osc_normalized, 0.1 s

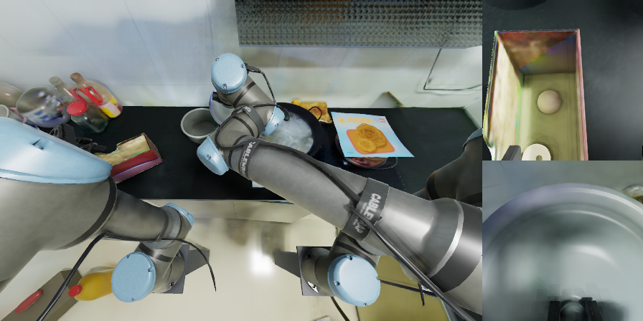R 576 48 296, 58 2 -81, -13 -98 -12, 22. L 391 552 181, 29 -43 -86, -86 -52 -3, 88. Camera 79 7 773, 46 1 -89, 1 -100 0

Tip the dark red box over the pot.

[0.000, 0.000, 0.000, 0.000, 0.000, 0.000, 0.99, -0.004, 0.017, -0.167, 0.000, 0.000, 0.000, -1.00]
